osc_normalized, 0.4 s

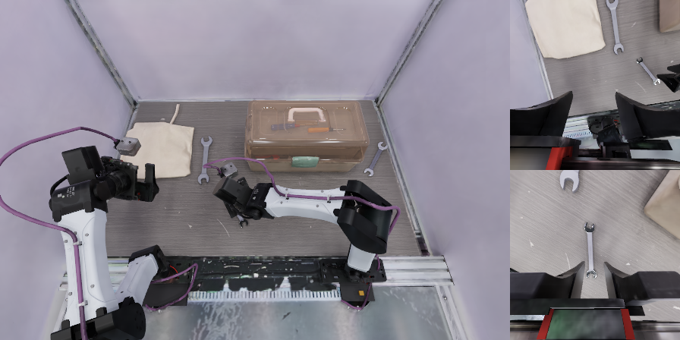R 210 63 72, 53 32 -78, 52 -86 0, 42. L 208 335 218, 65 -12 -75, -18 -98 0, 90. Camera -112 -5 864, 49 1 -87, 0 -100 -1

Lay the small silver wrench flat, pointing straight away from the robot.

[0.008, 0.009, -0.012, 0.002, -0.001, -0.001, 0.06, 0.000, 0.000, 0.000, 0.000, 0.000, 0.000, -0.99]
